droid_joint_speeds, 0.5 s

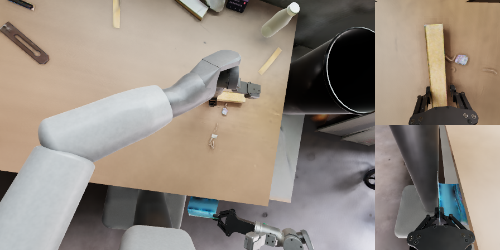R joints -59 46 8 -97 5 -41 59, 44 -219 4, 2 87 -50, 100 -2 0, 2. L joints -70 -8 96 -42 -35 48 -44, 474 -119 25, 4 -25 -97, -99 -13 -1, 42. Camera 308 80 699, 7 -19 -98, 19 -96 20

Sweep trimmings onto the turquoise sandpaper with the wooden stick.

[0.00, 0.00, 0.00, 0.00, 0.00, 0.00, 0.00, 1.00, 0.29, 0.31, -0.20, -1.03, -0.09, 0.57, 0.58, 0.54]
